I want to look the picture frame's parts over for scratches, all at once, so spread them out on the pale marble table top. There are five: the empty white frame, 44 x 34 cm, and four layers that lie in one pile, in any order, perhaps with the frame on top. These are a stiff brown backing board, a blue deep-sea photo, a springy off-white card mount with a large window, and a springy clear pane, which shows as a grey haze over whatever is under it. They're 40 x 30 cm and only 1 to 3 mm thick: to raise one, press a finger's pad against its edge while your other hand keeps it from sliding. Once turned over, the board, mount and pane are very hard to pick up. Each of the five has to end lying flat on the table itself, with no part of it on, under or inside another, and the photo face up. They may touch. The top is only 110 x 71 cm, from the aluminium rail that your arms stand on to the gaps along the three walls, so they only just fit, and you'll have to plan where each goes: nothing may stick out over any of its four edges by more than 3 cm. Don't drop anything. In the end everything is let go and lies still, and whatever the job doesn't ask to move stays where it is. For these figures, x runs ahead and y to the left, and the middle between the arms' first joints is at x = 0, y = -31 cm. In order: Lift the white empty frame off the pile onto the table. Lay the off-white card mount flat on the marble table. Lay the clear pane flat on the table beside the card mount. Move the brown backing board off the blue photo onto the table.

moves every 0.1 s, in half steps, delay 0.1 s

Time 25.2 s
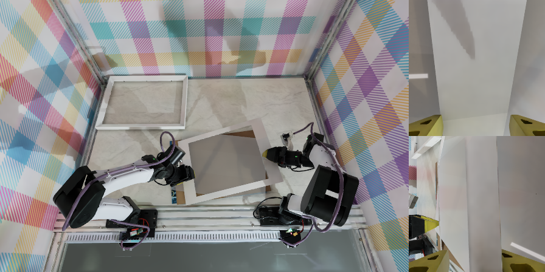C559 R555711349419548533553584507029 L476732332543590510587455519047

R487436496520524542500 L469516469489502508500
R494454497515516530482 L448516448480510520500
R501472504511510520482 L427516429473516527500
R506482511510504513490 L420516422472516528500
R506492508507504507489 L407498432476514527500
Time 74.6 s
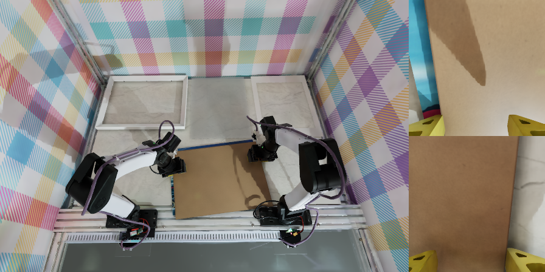C559 R552735354476597498596524512044 L464735340525597503596475515045

R456408482510500572500 L513502504
R458412480510500572495 L520500509501502490500
R456416479510500572500 L527498513504504487500
R456416479510500572495 L527496513504504482500
R458414480513502572500 L525494511504504476500
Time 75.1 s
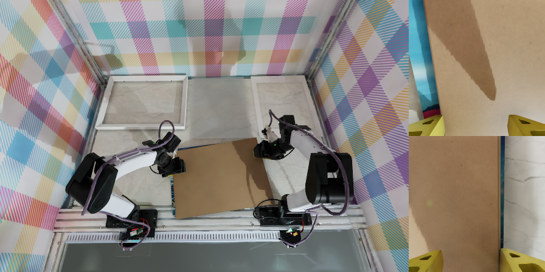C559 R552724355449586508586550508037 L464735340524597503596475515045

R456412482513504572500 L525494511506504469500
R459412482511506571500 L525492509507504465500
R463412486511506568495 L525492509509506463500
R470414490513510566495 L525492509507508465500
R477416494514512562494 L518496504506506469500
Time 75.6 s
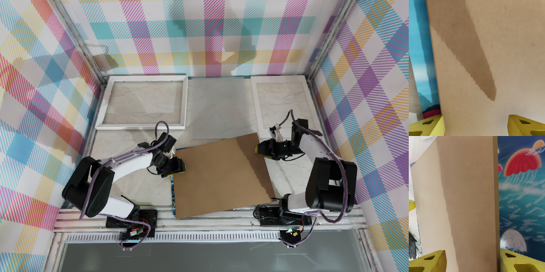C559 R549714355425563518565576506032 L465734341534594505593466516045

R482418499515514561500 L508500500503504475500
R483428494514514551500 L500506486499506484500
R486440486511512545500 L493510473493508493500
R492460489511508531482 L475508449486516503500
R499474496510506521482 L455504426476522510500
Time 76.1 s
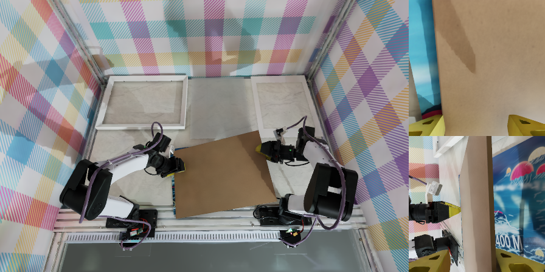C559 R547707352412540527542591502024 L465734341543590506589457514045

R500480503508502514490 L455504429476520510500
R501484504508502511490 L436488439479516510500
R503486506508502509490 L424472457486512508500
R504492504507502507500 L419456476496510504500
R507502504 L421450486501512504500
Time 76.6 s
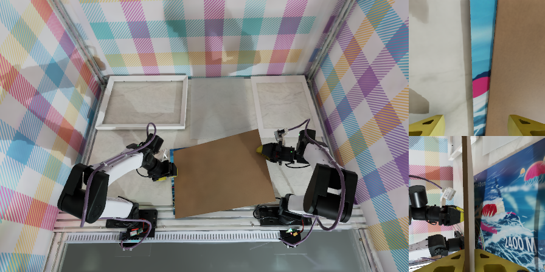C559 R547705352410532528534594503002 L455733335538592496592463513045

R507500501 L422446496506516503500
R504498501 L424448500507516504500
R506498500 L448460496504516504500
R506498500 L456468496503512503500
R504498501 L459474501503506503500
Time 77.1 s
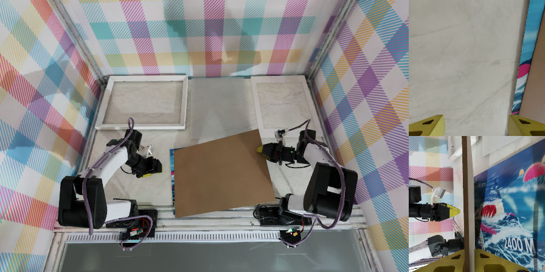C559 R547705352410532529534594503002 L441727337536593499593465511045

L456474510504498501500
L460476511504498501500
L470478507503498500500
L476480504
L479482501500500500500
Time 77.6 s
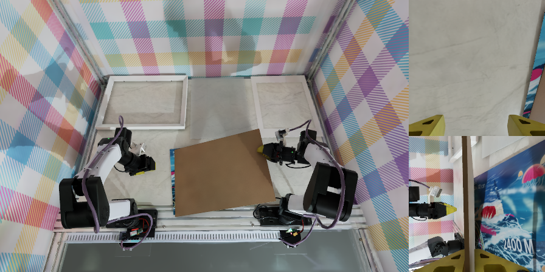C559 R548705352410532530534594503002 L435725339534594502593466512045

L480482503500500500500
L480484503500498500500
L480484503
L484484501500500500500
L490486499
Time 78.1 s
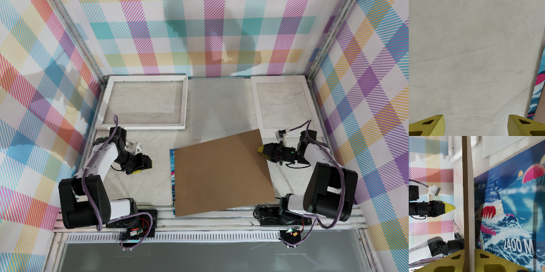C559 R548705352410531530534594503002 L431725340534594505593466514045

L494486497
L496486496
L496486496
L496486496
L497488497
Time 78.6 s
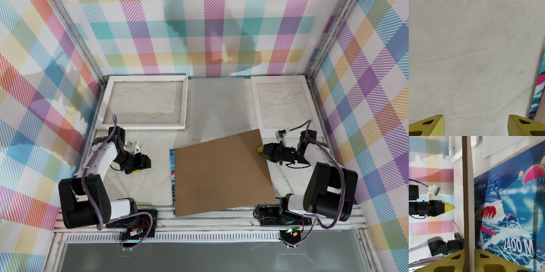C559 R548705352410531530534594504002 L430724341534594505593466514045

L499492496
L500496497
hold
hold
hold
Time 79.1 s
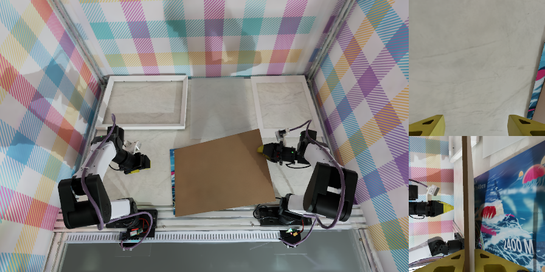C559 R548705352410531530534594504002 L430723340534594503593466514045

hold
R497466517500506506498
R496432535499512513498
R491420548496518521498 L499498499500500500500
R489420557491520528498 L497500494499502501500
R486428557487522535498 L497500489497504503500
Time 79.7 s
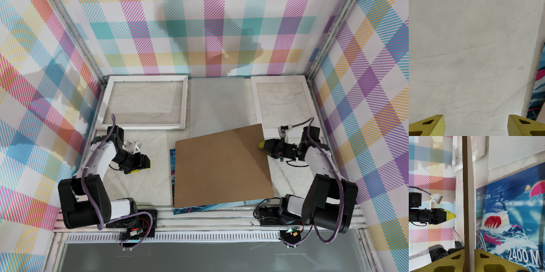C559 R548698356412530537535593507002 L429723340534594503593466514045

R484436552483520540498 L497502486496506504500
R496444547486528540498 L501498487496520510505
R510446544493538535498 L506492492497536514505
R521454541497546528498 L511488494497548517507
R527452544501552524498 L514490494494552517505
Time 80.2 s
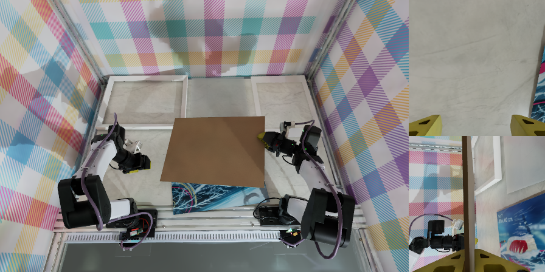C559 R547694363415520549522598498002 L429722339531595501595469508049

R531452548504554518498 L513496487491552520508
R534458548504558516498 L511498486491552520505
R537462548506560514498 L511498486491554520508
R541466550504562513498 L509496489490554521505
R545468551506564511498 L509496489490554521508
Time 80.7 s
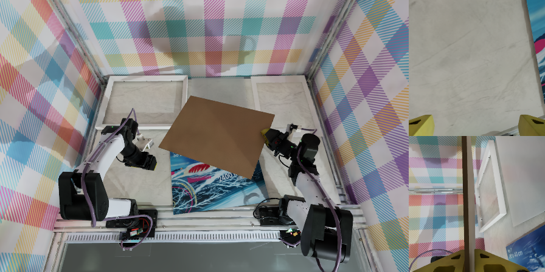C559 R551692368434516573515599492002 L434719340519598493594479473061

R548466551508568511498 L507494487491554523505
R551464548510568510498 L507494487491554523508
R554460548511570511498 L507496487491554523505
R561452547516570513498 L506496492491554523508
R562448543517566514498 L506496492491554523505
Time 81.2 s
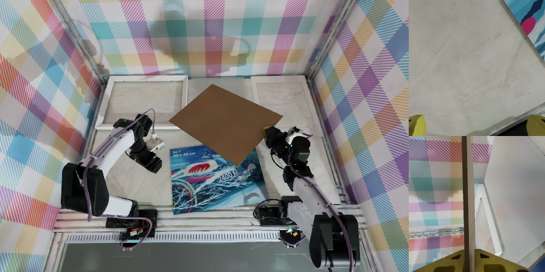C559 R555695374460521590516598485002 L437716340506599488581488443073

R552446535518552516498 L507498499494554523508
R535446530520538517498 L510500501496554524505
R521444524520526517498 L513510504499554524505
R513440521523518517498 L516516507499554524500
R510434518524514518498 L517528506499554524500
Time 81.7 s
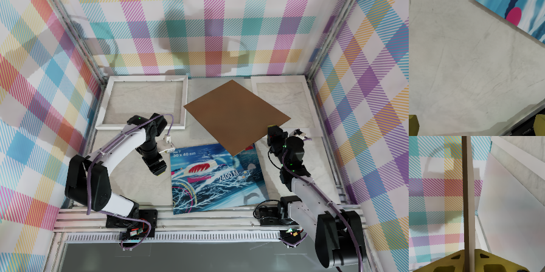C559 R561697376481524595515597479002 L442715341491599489558496419083

R510434518524512518498 L521536510500552523500
R506434517525510520498 L524544513501552521500
R504434518525510520498 L528552514503552520500
R503434517525508517498 L527558510503550520500
R503438514524506516498 L523564503500546520500
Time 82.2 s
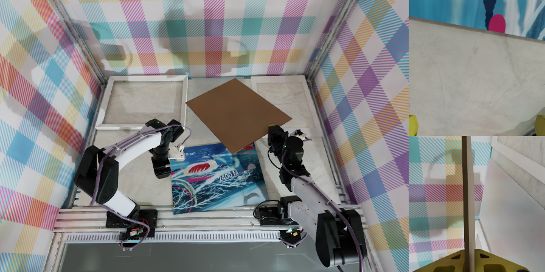C559 R562696377484522596512597479002 L447720342478597493529500404083

R503442511523504511498 L513562496499536518500
R500450508518502507498 L504558493497528517500
R499458507516500504498 L494548492497516514500
R497470506511498500498 L489540489497510511500
R497478503508498500498 L487532490499506510500
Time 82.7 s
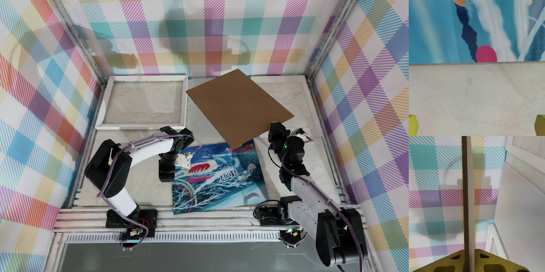C559 R562691378485514598506599487002 L451728341470595496512500401083

R497490503 L489524491497506508500
L493522493497506508500
R497504500 L492520491497506508500
R499506499 L492520491497504508500
R499504499 L493518493499504507500
